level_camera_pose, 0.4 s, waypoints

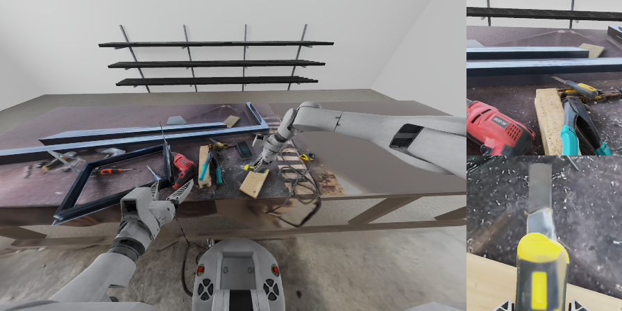R 126 571 481, -34 94 8, 21 -1 98, 37. L -225 426 284, 1 36 93, 100 -4 0, 119. Base. Camera 653, 0 70 71, 100 0 0
R531643370466594508521499598037 L444606321501536593600496500119 B500500500

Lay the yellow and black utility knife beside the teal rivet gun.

R522641371470593520554499584032
